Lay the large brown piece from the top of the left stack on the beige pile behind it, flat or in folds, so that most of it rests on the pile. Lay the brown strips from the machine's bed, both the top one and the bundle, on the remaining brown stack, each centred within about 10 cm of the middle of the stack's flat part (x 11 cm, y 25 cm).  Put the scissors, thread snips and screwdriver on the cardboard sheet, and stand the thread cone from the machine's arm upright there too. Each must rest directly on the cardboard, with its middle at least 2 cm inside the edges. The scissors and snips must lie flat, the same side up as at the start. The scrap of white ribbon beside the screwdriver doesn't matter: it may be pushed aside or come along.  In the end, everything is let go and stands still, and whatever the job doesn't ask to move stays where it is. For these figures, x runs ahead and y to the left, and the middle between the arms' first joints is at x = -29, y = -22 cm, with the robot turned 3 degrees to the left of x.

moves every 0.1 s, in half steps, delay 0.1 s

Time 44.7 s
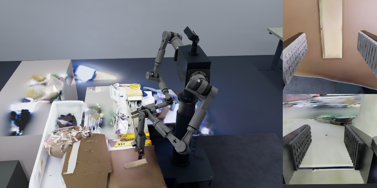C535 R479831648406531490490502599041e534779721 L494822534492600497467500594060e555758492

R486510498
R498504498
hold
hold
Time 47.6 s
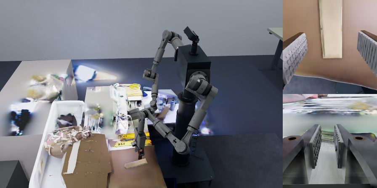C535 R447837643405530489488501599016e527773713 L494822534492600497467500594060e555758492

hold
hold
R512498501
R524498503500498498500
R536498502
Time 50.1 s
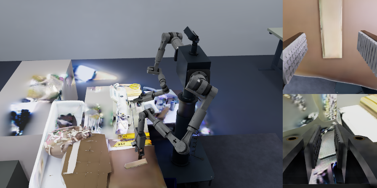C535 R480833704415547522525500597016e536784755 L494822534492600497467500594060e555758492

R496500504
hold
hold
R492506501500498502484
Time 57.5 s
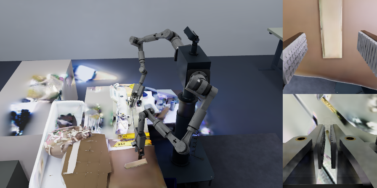C535 R478841693465571439413499549007e493729793 L494822534492600497467500594060e555758492

hold
R500502500
hold
hold
hold
hold
R500502500500500500495
R500502500500500500495
hold
hold
hold
R500500500500500500508
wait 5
R505492507
R509486513
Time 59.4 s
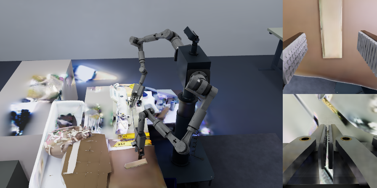C535 R478840693465571439413500549002e493728793 L494822534492600497467500594060e555758492

R512476521
R513470528
R511474523
R510480519
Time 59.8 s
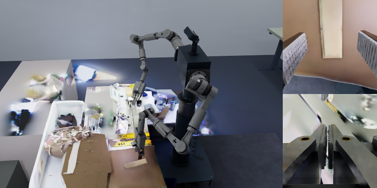C535 R481835698465571439413500549002e494724797 L494822534492600497467500594060e555758492

R505490511
hold
hold
hold
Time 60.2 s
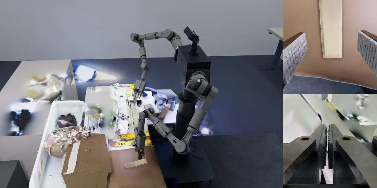C535 R482834699465571439413500549002e495722799 L494822534492600497467500594060e555758492

R500488498
R500476498498500500500
R492464519494502503500
R483456546493504505500
R467464583493508505500
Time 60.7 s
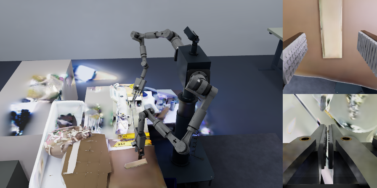C535 R480827703463568437414500550002e499718805 L494822534492600497467500594060e555758492

R452470603491508505500
R441484618498508504500
R428492621502510502500
R419500612502508500500
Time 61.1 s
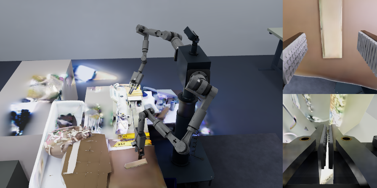C535 R468821724458564435417501555003e512711819 L494822534492600497467500594060e555758492

R416508607504506498500
R410520603506506497500
R407528596508506497500
R415542579508506497500e509552495
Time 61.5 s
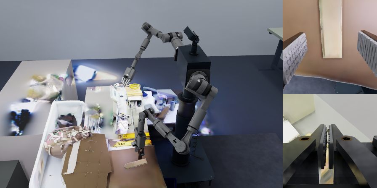C535 R449825745458568440418500558003e522715826 L494822534492600497467500594060e555758492

R423550560506504497500e486554478
R444546534
R464544518502502498500
R485538508
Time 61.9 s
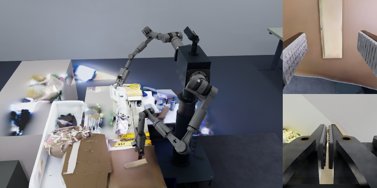C535 R438836755458571444420500559003e523726823 L494822534492600497467500594060e555758492

R494526501
R498512500
hold
hold
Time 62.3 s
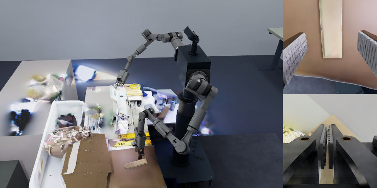C535 R437839755458571444420500560003e522730821 L494822534492600497467500594060e555758492

hold
R500500500500500500519
R500500500500500500519
R500500500500500500515
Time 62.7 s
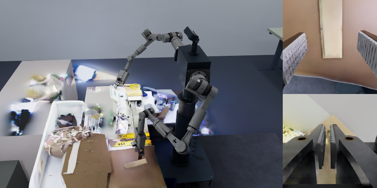C535 R437839755458571444420500560012e522730821 L494822534492600497467500594060e555758492

hold
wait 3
R500492500
R500482500
R500462500
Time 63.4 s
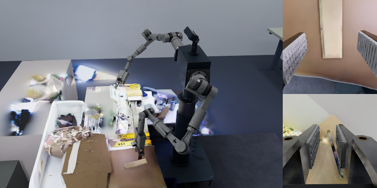C535 R437837755458571444420500560020e522728822 L494822534492600497467500594060e555758492

R500448500
R500440502
R500436502
R498452502
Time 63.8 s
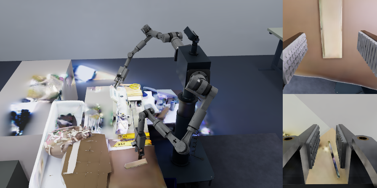C535 R437825755458571444420500560020e521718824 L494822534492600497467500594060e555758492

R500472502
R500488502
hold
hold
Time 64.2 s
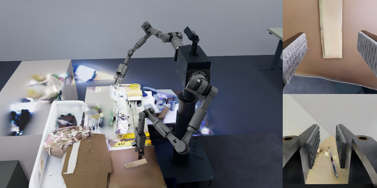C535 R437821754458571443420500559020e520713825 L494822534492600497467500594060e555759492

hold
L499504512500500500481
L497508526500500502481
L495516562498500504486
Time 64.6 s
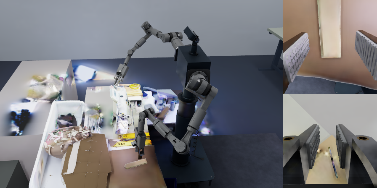C535 R437821754458571443420500559020e520713825 L494823536492600497467500594037e553761495

L494522590497502506500
L493524620496508514500
L495526636494510521500e489562599
L502524647493518531500e506566605
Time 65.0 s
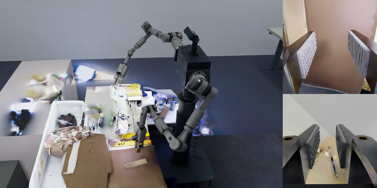C535 R437821754458571443420500559020e520713825 L491828559481598493470501595039e550768508

L504520649492520537500
L510514646491526545500
L510510646490532551500
L513508634494534554500e553536552
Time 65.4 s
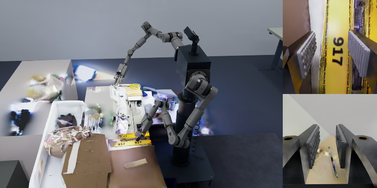C535 R437821754458571443420500559020e520713825 L491830589447584493487500599039e554778525

L510504626496538556500e553528532
L506508611500538556500
L497506602504540557500
L476510592506540553500
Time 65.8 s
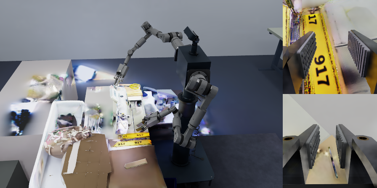C535 R437821754458571443420500559020e520713825 L490829615416553513515499599039e559782531

L458510592510542551500
L436512573508532539500
L421514556505522527500
L438504537502512514500
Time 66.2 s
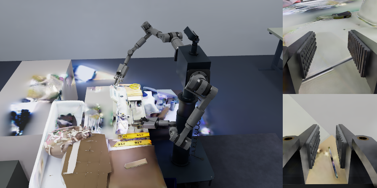C535 R437821754458571443420500559020e520713825 L478832630410526537538500593039e552780533

L461504522
L483500510
L496500502
L500500500
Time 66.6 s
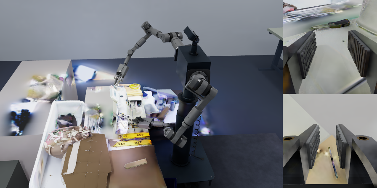C535 R437821754458571443420500559020e520713825 L473833633411524538540501592039e548779537

hold
L487502505502500502468
L477504511502500502468
L455506525502500504478
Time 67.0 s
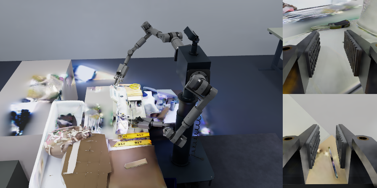C535 R437821754458571443420500559020e520713825 L470834634410523538539501592010e546778540

L438508535
L434506537501500506507
L436504535501500506505
L446502530
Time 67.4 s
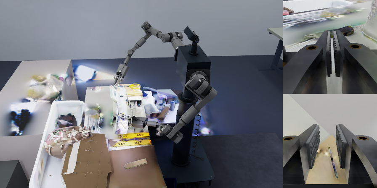C535 R437821754458571443420500559020e520713825 L457836641410520538539501592003e542777549

L455500525
L459500522
L460498520
L458498519
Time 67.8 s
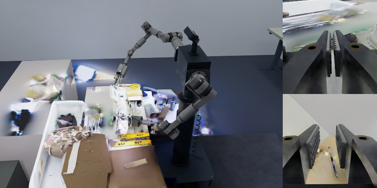C535 R437821754458571443420500559020e520713825 L448836645410519539539501592003e539775557

L458498519
L460498520
L460498520
L466498518
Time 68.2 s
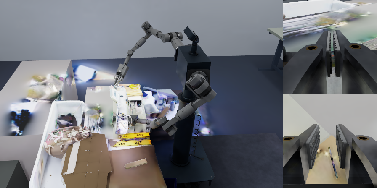C535 R437821754458571443420500559020e520713825 L439836649410519538539500592003e537774565

L472498515
L485506508498500496500
L495510506495500489500
L498512502494500485500e474486481
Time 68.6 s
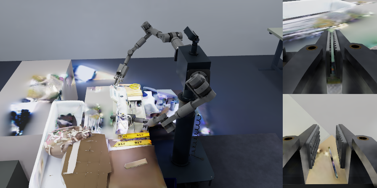C535 R437821754458571443420500559020e520713825 L437838652411524539540501592003e536772568

L496512498494500485500e474484483
L496510500495500489500
L498508502497500490500
L511504495
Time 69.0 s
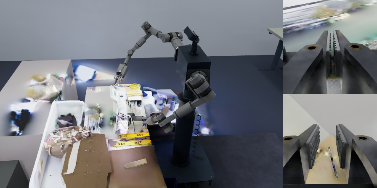C535 R437821754458571443420500559020e520713825 L435840651413533537539501592003e533770565

L523500489
L534502482500496498500
L543502479
L548504481500496498500
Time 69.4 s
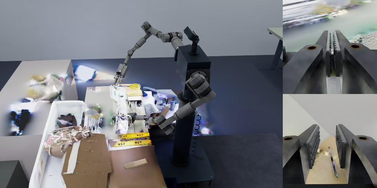C535 R437821754458571443420500559020e520713825 L442839649413534536539500592003e533771561

L549504479
L552504484498496496500e507506477
L552504482498494496500e508506481
L558502488498494496500
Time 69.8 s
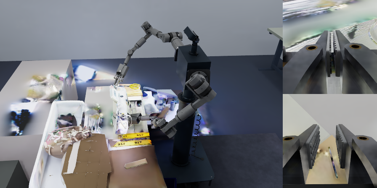C535 R437821754458571443420500559020e520713825 L452839645412535533535500594003e536774556

L564504487497490494500
L567504491497490492500
L567504493499490492500
L567504497499490490500
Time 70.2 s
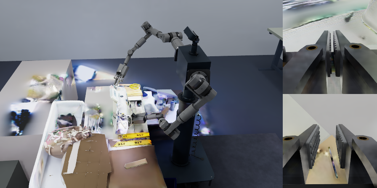C535 R437821754458571443420500559020e520713825 L465839642412540525528501596003e542777554

L566504499497490490500
L568504502497492490500
L570506506499492488500
L554504506499494490500
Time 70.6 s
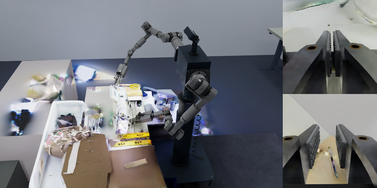C535 R437821754458571443420500559020e520713825 L477839642413546519522501598003e547780556

L540504502499496494500
L516484502
L500464502e476490497
L496474502e476490497
